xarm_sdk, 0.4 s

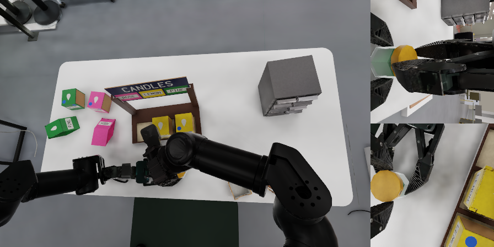R 332 -48 53, 0 -1 -100, 47 -88 0, 53. L 328 -53 13, 7 -96 -28, -100 -7 0, 48. Camera 305 -201 861, 24 16 -96, 4 -99 -15
right.set_servo_cartesian([332.3, -48.2, 53.3, 179.8, 0.4, 28.1])
right.set_gripper_position(474)
left.set_servo_cartesian([328.4, -52.6, 13.3, 179.6, -73.8, -85.3])
left.set_gripper_position(432)

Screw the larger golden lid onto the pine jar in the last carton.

right.set_servo_cartesian([332.4, -48.2, 53.3, 180.0, 0.2, 28.0])
right.set_gripper_position(97)
left.set_servo_cartesian([329.0, -52.1, 12.6, 179.2, -74.1, -84.9])
left.set_gripper_position(575)
